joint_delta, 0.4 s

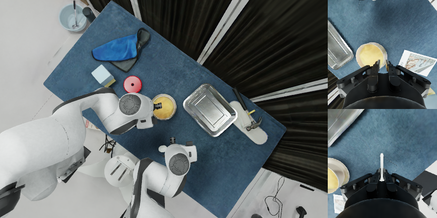R joints 17 -2 -1 -164 2 163 16, 345 -152 63, 1 1 -100, -72 -69 -1, 7. L joints -14 6 -10 -149 -7 163 71, 433 55 95, 11 -11 -99, -72 67 -16, 19. Camera 422 -15 1035, 5 2 -100, 62 -78 2

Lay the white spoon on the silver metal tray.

R496455499483487468503493 L500500500500500500500501
